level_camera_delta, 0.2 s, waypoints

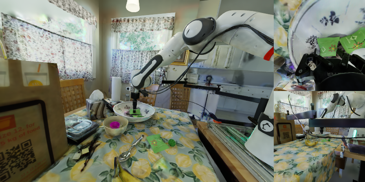R 3 342 776, 0 100 0, 4 0 -100, 88. Camera 370, 2 21 98, 100 -8 0

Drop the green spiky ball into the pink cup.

R504456489499501500500
